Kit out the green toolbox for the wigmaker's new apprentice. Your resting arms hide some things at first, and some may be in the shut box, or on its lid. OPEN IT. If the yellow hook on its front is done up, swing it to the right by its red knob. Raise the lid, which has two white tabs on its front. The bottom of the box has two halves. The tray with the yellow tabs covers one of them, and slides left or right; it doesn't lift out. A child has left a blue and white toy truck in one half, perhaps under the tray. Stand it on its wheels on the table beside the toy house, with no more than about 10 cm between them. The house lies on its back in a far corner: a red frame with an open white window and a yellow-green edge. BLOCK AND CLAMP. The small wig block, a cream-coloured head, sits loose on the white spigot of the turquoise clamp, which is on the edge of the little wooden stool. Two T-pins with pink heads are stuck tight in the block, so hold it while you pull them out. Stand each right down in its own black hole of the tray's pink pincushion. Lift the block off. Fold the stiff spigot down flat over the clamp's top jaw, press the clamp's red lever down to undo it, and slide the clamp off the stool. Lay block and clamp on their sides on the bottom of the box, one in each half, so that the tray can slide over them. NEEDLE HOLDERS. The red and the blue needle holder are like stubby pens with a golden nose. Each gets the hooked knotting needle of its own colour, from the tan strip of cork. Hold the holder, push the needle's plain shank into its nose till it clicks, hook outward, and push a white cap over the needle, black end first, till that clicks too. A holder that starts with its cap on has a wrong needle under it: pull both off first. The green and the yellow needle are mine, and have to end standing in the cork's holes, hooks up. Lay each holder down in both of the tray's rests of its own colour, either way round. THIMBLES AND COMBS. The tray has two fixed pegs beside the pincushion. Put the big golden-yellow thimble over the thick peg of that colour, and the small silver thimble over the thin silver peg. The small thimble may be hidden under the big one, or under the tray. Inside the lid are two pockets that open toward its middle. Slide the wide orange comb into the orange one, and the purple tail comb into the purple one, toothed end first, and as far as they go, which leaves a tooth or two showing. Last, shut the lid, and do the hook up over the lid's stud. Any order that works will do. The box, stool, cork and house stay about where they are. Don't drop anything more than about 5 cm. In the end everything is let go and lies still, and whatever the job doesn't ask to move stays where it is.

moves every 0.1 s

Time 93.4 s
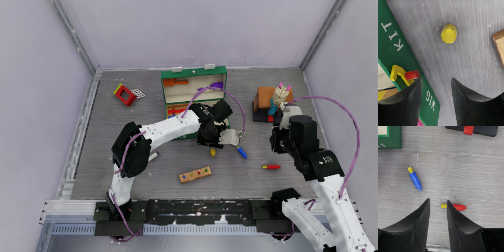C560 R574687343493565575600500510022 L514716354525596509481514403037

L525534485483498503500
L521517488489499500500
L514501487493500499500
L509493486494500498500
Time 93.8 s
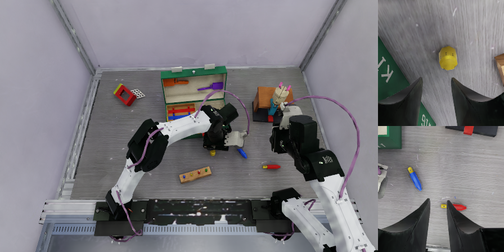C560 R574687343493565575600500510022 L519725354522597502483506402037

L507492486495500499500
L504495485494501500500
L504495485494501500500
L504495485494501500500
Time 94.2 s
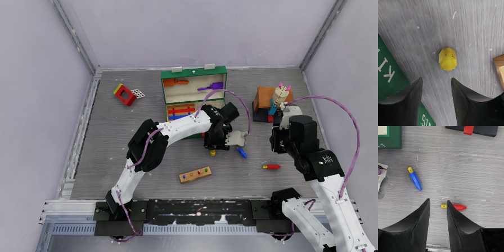C560 R574687343493565575600500510022 L520724354523597501483505402037

L503496487495501500500
L501499490496500500500
L499501495
L498501499
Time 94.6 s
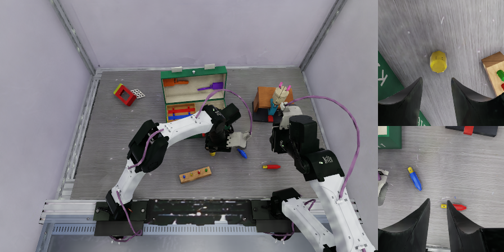C560 R574687343493565575600500510022 L521723351524597497483501401037

hold
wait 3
L501506500
L502510497
L502517498
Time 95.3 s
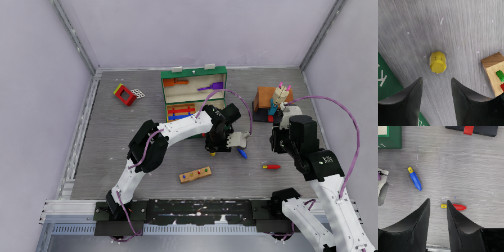C560 R574687343493565575600500510022 L521724351524597497483501401037

L501523498
L500524498
L500522499
L501516499
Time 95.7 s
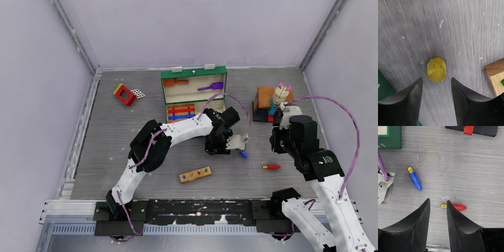C560 R574687343493565575600500510022 L521729350523597497484500401037

L502513500
L501510500
L501510499
L499509498
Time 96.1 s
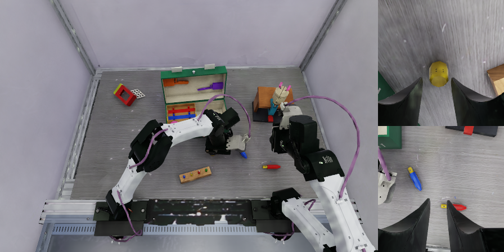C560 R574687343493565575600500510022 L522730351524597497484501401037

L499508498
L499508498
L499507498
L499506498
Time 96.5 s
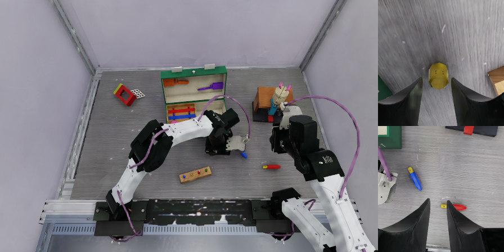C560 R574687343493565575600500510022 L521732350524597497484501401037

L499504498
hold
hold
hold
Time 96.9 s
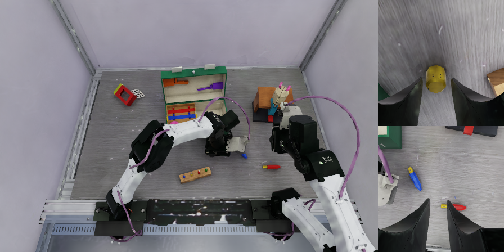C560 R574687343493565575600500510022 L521733350524597497483501401037

L499499502
L499499501
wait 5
L500499501500500500463
L500498501500500500463
L500498501501500500476
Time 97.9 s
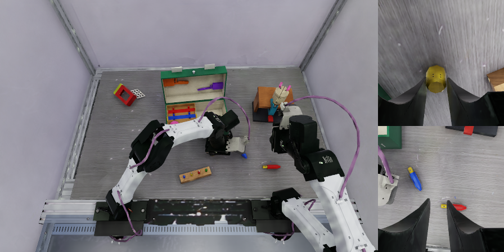C560 R574687343493565575600500510022 L521733350524597497483501401025

L500498501500500500476
L500498501500500500476
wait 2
L500485500
L500471500
L484456500500495500490
L469443501501489499490
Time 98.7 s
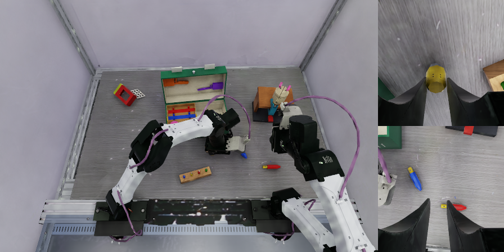C560 R574687343493565575600500510022 L520729349522598496484500401025

L449434502502479499490
L433428506502470499490
L434437525501459500490
L441451540500451500490
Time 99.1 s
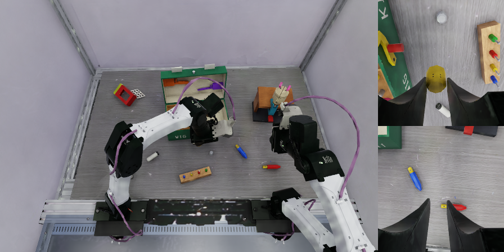C560 R574687343493565575600500510022 L503708353524597505512502401025

L463478557498452501490
L483495569499455501490
L500505562499466500490
L505513547498476501490
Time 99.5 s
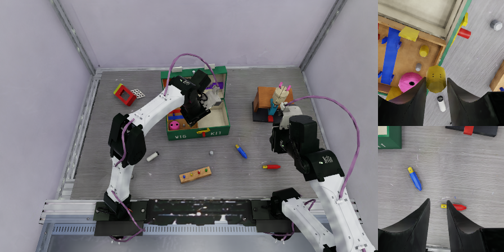C560 R574687343493565575600500510022 L498706372520597515552502414025

L501510526498485501490
L501501516499490500490
L499495510501494500490
L499494509501496500490
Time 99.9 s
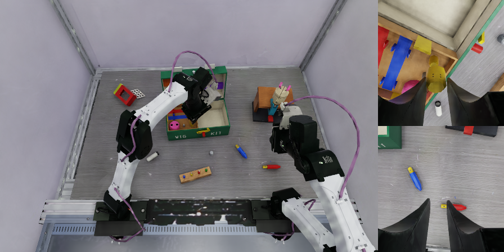C560 R574687343493565575600500510022 L499708376518597514559501419025

L498497507501497500490
L498499506
L497500506
L497500506
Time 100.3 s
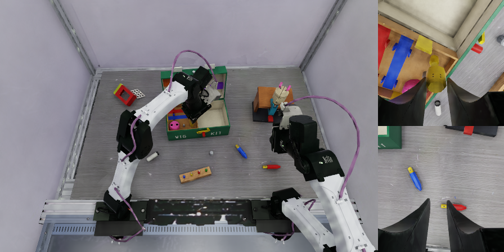C560 R574687343493565575600500510022 L499707376518597515560501420025

L498500506
L499499504
L501499503
L501498501
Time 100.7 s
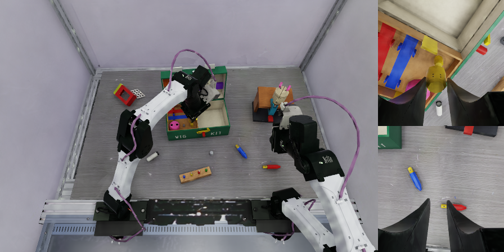C560 R574687343493565575600500510022 L498707378518597515561502421025

hold
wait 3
L501503498
L501506496501502499490
L501510496
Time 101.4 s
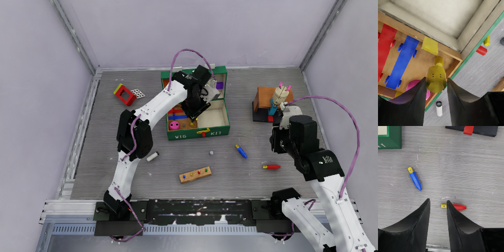C560 R574687343493565575600500510022 L498708378517597515561502421025

L501514496
L502508498
L504503501503501498490
L504499501503501497490
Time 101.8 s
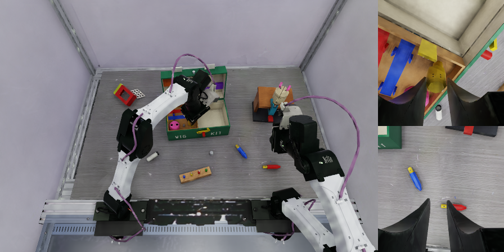C560 R574687343493565575600500510022 L498713377517598514561501421025

L503498499503501498490
L502498498502502498490
L501497497
L502496498
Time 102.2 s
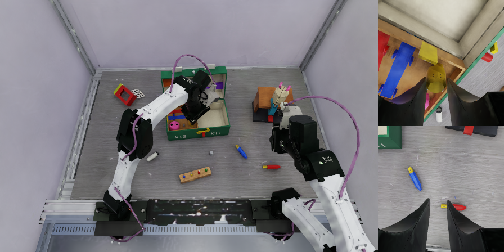C560 R574687343493565575600500510022 L498713377517597515561501421025

L502496498
L501495498
L502493499502501499490
L502491499
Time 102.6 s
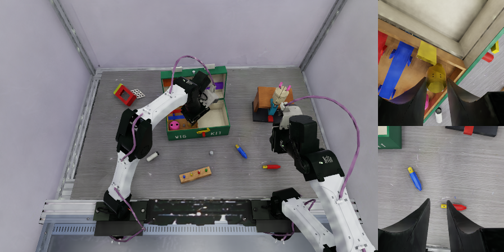C560 R574687343493565575600500510022 L498714377517597515561501421025

L502493500
L501496501
hold
hold
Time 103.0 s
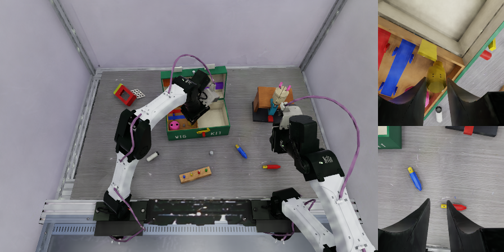C560 R574687343493565575600500510022 L498712377518597516561502421025

hold
L501500500500501500490
L502500499
L502500499
L502500499
L502500499
L502500499
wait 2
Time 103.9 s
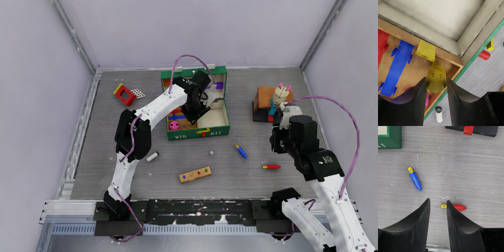C560 R574687343493565575600500510022 L498712377518597516560502420025

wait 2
L500501500500501500490
L501503500
L501503500
L501503500
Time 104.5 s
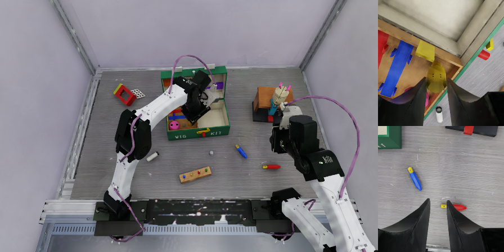C560 R574687343493565575600500510022 L499712377518597516560502420025

L501503500
L500503500
L501503500
L500503500
L501507500
L501511500
L500514499
L499518498
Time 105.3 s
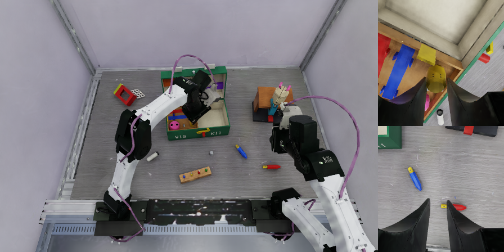C560 R574687343493565575600500510022 L499712378520596518559503420025

L498518496
L498518496
L498518497497500502490
L498518497497500502490
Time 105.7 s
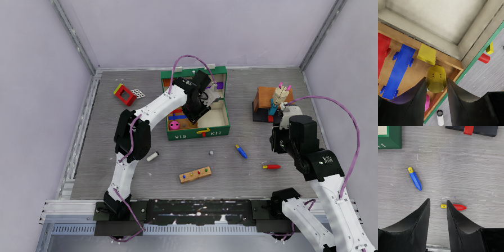C560 R574687343493565575600500510022 L499712378520596518559503420025

L498517497497500502490
L498517496497500502490
L498517496497500502490
L498517496497500502490
L497517497497500502490
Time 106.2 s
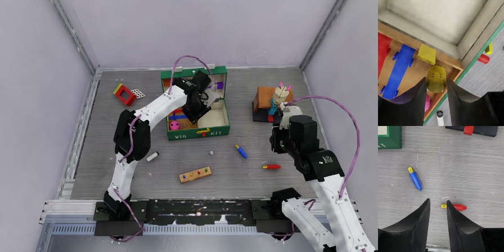C560 R574687343493565575600500510022 L500712378521596519559503420025

L497517497496500502490
L496517497496500502490
L496517496496500503490
L496517496496500503490
L497511497496500503490
L498505498496500503490
L499499498496500502490
L500494499496500502490
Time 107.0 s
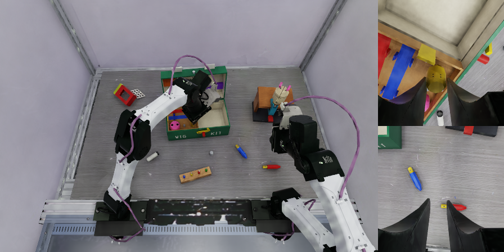C560 R574687343493565575600500510022 L500712378520596518559503419025

L500494499497500502490
L499494499
L497496496
L495498494
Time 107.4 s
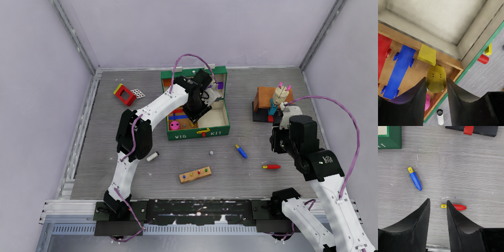C560 R574687343493565575600500510022 L500712378520597517559502419025

L496500495
L496502495
L497501496
L498499497
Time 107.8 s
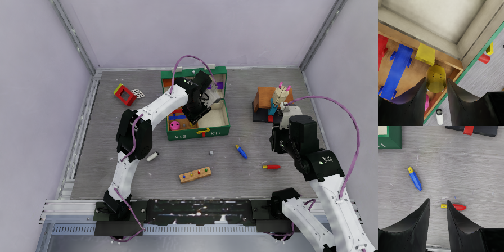C560 R574687343493565575600500510022 L499713377519597516559502419025

L499497498
L498497498
L498496498
L498496498
L498496498
L498496498
L498497498
L498496498
L499496498
L499497498
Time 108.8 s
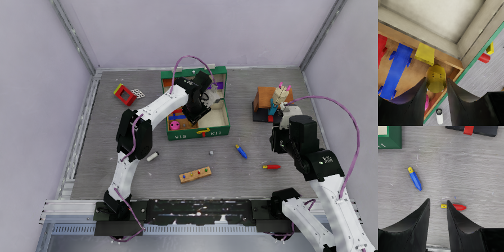C560 R574687343493565575600500510022 L499713377518597516559502419025

L499497499
L500496500
L500496500
L501497500
L501497500
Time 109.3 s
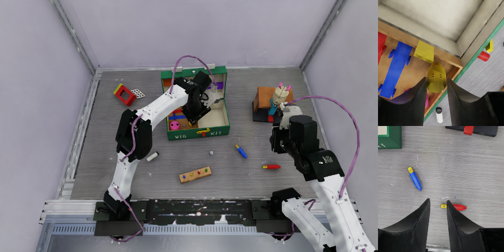C560 R574687343493565575600500510022 L499713377518597515559502419025

L501498501
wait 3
L501501501
L501502501500500499490
L501502501
L501502501
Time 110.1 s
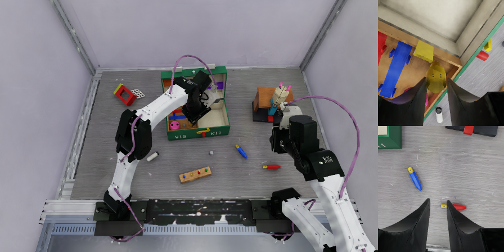C560 R574687343493565575600500510022 L499712377519597515559501419025

L501502501
L501502501
L501502501
L501502501
L501506500
L500509500
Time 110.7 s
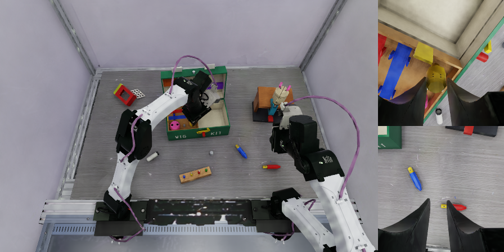C560 R574687343493565575600500510022 L499713377519597515559501419025

L500512500
L501511501
L502507502
L502503502
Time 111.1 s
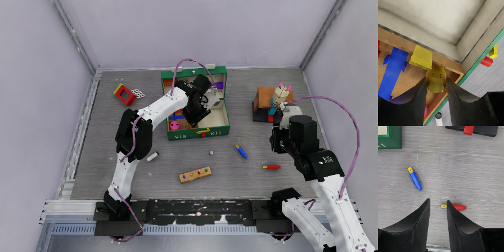C560 R574687343493565575600500510022 L499717376519597515559501419025

L501500502
hold
hold
hold
L500500500501500500514
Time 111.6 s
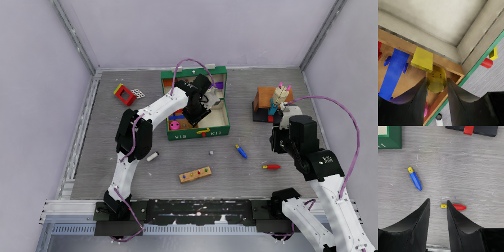C560 R574687343493565575600500510022 L499717377519597516559501419025

L500500500500500500507
L500500500500500500506
L499500498
L499500498
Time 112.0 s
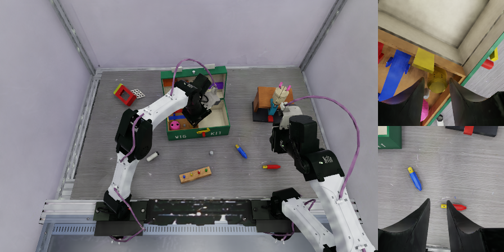C560 R574687343493565575600500510022 L500717377520597516559502419032

L499500498
L499500498
L499500498
L499500499
L499488499
L499476499
L497471490500503500500
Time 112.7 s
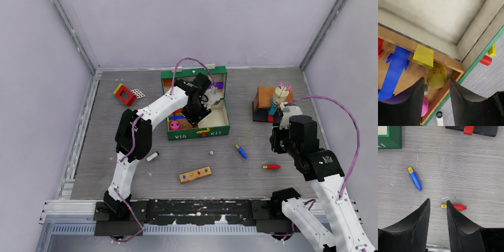C560 R574687343493565575600500510022 L499714377519597516558502419032

L496470483500505500500
L493476464500512501500
L491481447500519501500
L498496431499533503500
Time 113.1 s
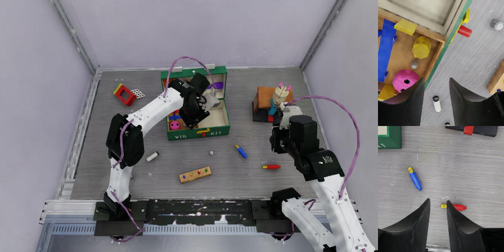C560 R574687343493565575600500510022 L496706366520597514550502414032

L508505426499544502500
L534526447500548501500
L553546467500549500500
L563555491501540499500
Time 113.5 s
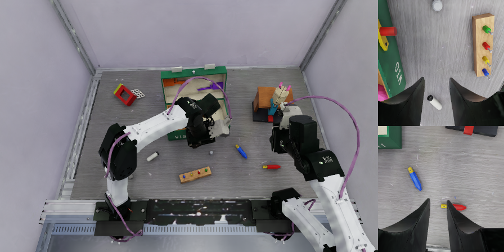C560 R574687343493565575600500510022 L504710347522597503508501400032

L563561503500532499500
L551546510501522498500
L541527512503515495500
L527512510503509495500
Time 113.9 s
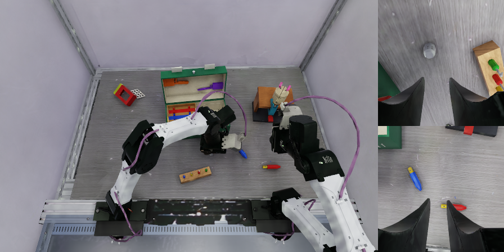C560 R574687343493565575600500510022 L516723348521598497487500401032

L519506507502506496500
L514507505501504498500
L511510503500503499500
L509511503
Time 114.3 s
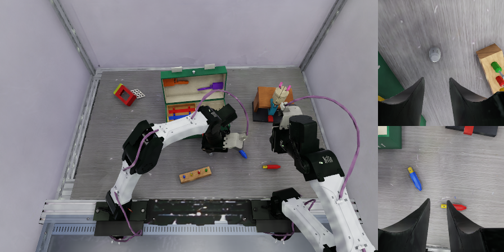C560 R574687343493565575600500510022 L517722349523597498484502401032

L509511502
L508510502
L506506501
L504501501
